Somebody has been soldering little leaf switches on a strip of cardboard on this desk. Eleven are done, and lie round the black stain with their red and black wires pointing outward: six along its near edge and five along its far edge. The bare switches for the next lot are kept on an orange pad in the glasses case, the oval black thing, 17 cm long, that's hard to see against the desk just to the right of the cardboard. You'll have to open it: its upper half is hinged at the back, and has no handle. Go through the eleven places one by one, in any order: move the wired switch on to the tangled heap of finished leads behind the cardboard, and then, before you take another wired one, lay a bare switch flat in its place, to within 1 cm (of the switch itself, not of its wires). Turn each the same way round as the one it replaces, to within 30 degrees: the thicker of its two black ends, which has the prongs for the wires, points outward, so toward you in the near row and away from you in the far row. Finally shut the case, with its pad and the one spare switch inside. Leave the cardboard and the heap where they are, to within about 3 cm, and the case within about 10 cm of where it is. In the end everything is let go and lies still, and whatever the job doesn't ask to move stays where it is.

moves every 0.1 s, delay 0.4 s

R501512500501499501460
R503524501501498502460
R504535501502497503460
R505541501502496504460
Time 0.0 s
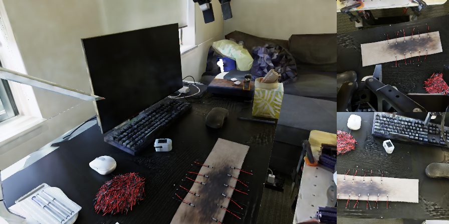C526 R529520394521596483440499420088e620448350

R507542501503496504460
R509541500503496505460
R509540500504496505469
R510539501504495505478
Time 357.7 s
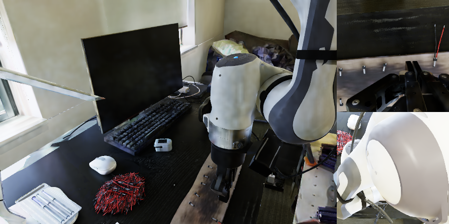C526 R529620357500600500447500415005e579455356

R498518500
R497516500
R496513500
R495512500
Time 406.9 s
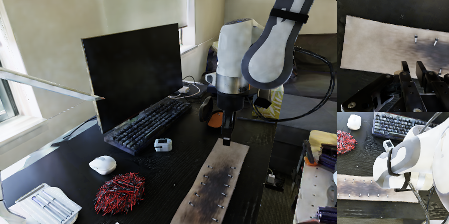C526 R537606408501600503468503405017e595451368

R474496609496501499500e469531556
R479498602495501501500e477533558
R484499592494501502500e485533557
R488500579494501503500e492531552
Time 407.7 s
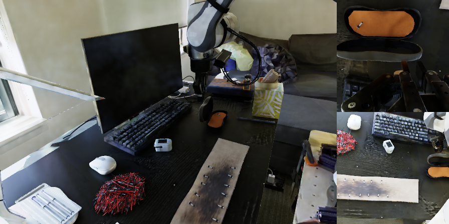C526 R528597471504600504462505408017e583462390

R488503500497498502500
R490502498498498502500
R493502498498498502500
R494501499498499502500
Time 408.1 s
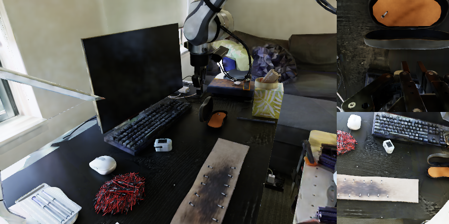C526 R527597482502600502461503408017e583466398

R496501499
R497501500
hold
hold
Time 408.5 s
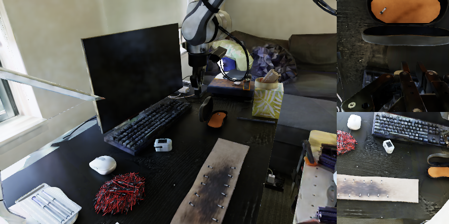C526 R526597481502600501462502408017e583467399

hold
hold
hold
R501508500500500500483
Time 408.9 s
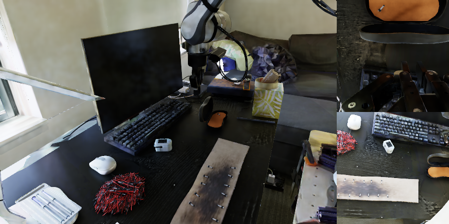C526 R525598482500600500462500408017e583467399

R501517500500500500483
R501525501500500500486
R500530502501500500495
R498532504
R497532506
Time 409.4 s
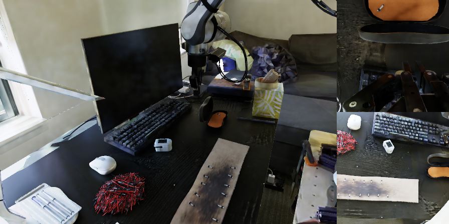C526 R525599481501600499462500407004e582468400

R502524504503501502500
R508516501503501502500
R514505498503501502500
R520497495503500502500
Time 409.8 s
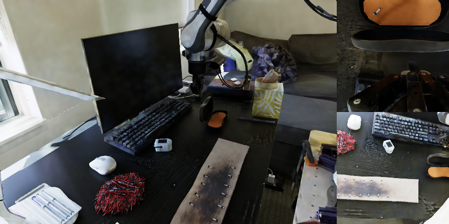C526 R526607480502600498462498408000e580471403

R524494491503500501500
R526491488503500501500
R527492485
R527494484
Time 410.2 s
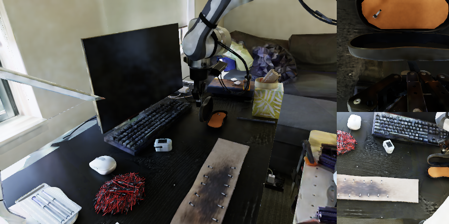C526 R528612481502600498461498408000e580473404

R527498484
R526502485
R524505486
R523506487
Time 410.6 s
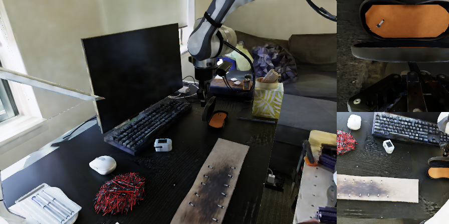C526 R534611479502600498461499408000e582471404

R518503490
R516503491503500501500
R514501492503500502500
R512500493503500502500
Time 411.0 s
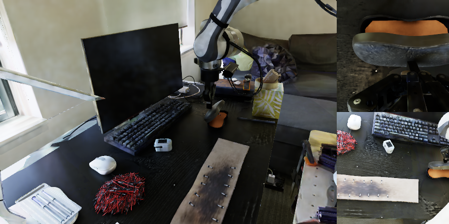C526 R539613476502600498461498408000e584469403

R512500493503500501500
R511501493503500501500
R509499494503500501500
R509500494503500501500
